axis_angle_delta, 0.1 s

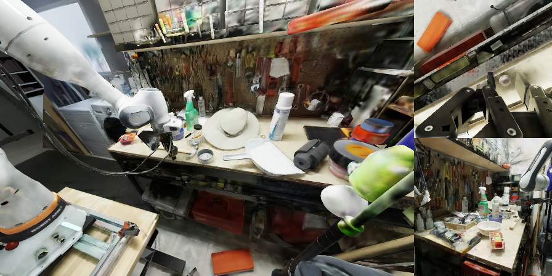R 377 -271 15, 0 -1 -100, 50 87 -1, 32. Camera -24 -616 449, 78 27 -57, 28 -96 -8

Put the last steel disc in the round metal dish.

position: 0.2 0.0 -0.2; rotation: 0.55 -0.13 0.83 0.6; gripper: 3.1
